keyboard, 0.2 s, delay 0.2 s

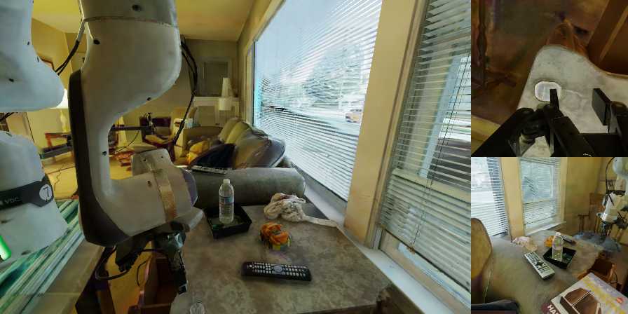R -134 446 379, 15 99 -6, -46 13 88, 41. Camera 520, 0 28 96, 100 -2 0

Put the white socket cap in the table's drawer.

> d1 x1
